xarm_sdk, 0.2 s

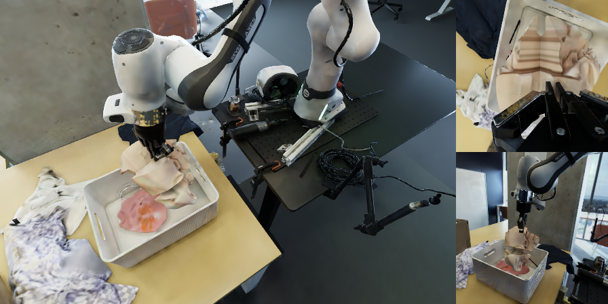R 663 50 318, 11 -6 -99, -41 91 -10, 9. Camera 669 495 868, -28 -53 -80, -88 47 0
arm.set_servo_cartesian([663.4, 50.4, 318.0, -174.1, 4.5, -155.2])
arm.set_gripper_position(88)

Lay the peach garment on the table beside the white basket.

arm.set_servo_cartesian([661.0, 84.7, 358.6, -171.7, 4.2, -144.5])
arm.set_gripper_position(0)
